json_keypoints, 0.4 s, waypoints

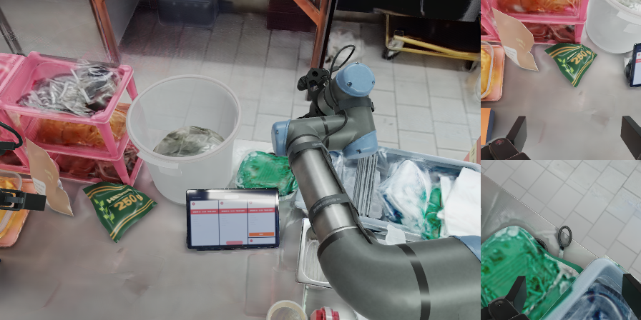R 830 -159 180, 32 25 -91, 61 -79 0, 88. L 372 368 413, 46 -1 -89, 3 -100 2, 88. Camera 16 -93 1121, 58 8 -81, 14 -99 0
{"right": {"points": [791.2, -189.7, 289.7, 796.9, -116.7, 180.4, 862.8, -201.8, 180.1]}, "left": {"points": [317.2, 369.1, 519.3, 373.6, 314.5, 413.8, 370.4, 422.0, 411.3]}}

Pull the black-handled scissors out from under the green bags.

{"right": {"points": [833.9, -157.4, 239.8, 839.7, -84.5, 130.5, 905.6, -169.5, 130.3]}}
